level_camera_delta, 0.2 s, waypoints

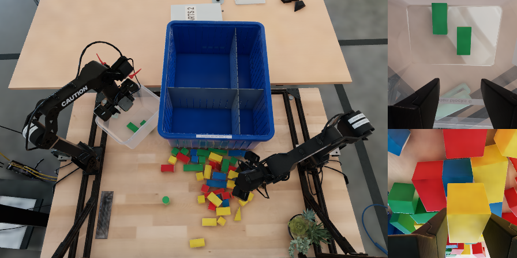R 159 979 249, -46 86 19, -38 0 -93, 27. L -300 862 501, 3 100 4, -62 5 -78, 39. Camera 1037, -1 91 42, 100 1 0

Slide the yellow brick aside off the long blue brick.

R505499498500501500473 L500500500500500500499
